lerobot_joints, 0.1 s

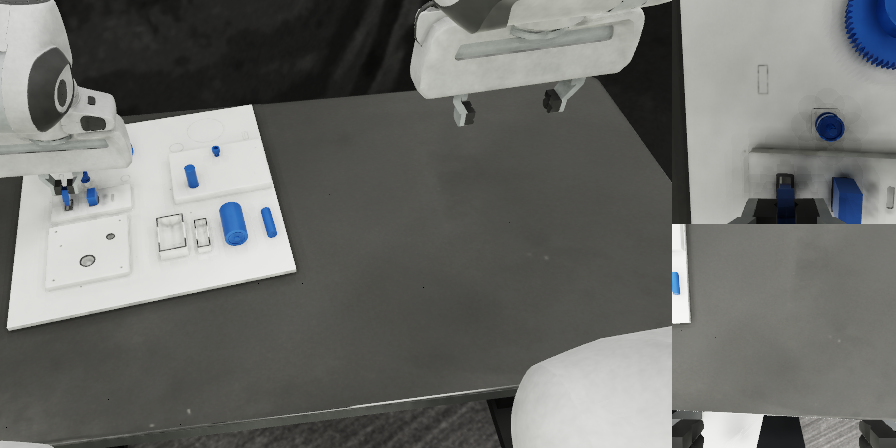R joints 0 -38 1 -158 0 120 45, 334 -242 320, 1 -2 -100, 2 -100 2, 78. L joints -1 36 4 -112 8 143 36, 589 294 51, -10 12 -99, 8 -99 -13, 8. Camera -122 5 700, 66 -11 -75, -17 -99 0
{"right_j1.pos": 0.4, "right_j2.pos": -38.3, "right_j3.pos": 1.0, "right_j4.pos": -157.9, "right_j5.pos": -0.4, "right_j6.pos": 120.3, "right_j7.pos": 45.3, "right_grip.pos": 100, "left_j1.pos": -1.4, "left_j2.pos": 36.4, "left_j3.pos": 4.2, "left_j4.pos": -112.3, "left_j5.pos": 7.7, "left_j6.pos": 143.0, "left_j7.pos": 35.8, "left_grip.pos": 10}

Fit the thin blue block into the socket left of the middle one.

{"right_j1.pos": 0.4, "right_j2.pos": -38.3, "right_j3.pos": 1.0, "right_j4.pos": -157.9, "right_j5.pos": -0.4, "right_j6.pos": 120.3, "right_j7.pos": 45.3, "right_grip.pos": 100, "left_j1.pos": -1.7, "left_j2.pos": 35.5, "left_j3.pos": 4.6, "left_j4.pos": -113.8, "left_j5.pos": 9.4, "left_j6.pos": 144.4, "left_j7.pos": 35.0, "left_grip.pos": 5}
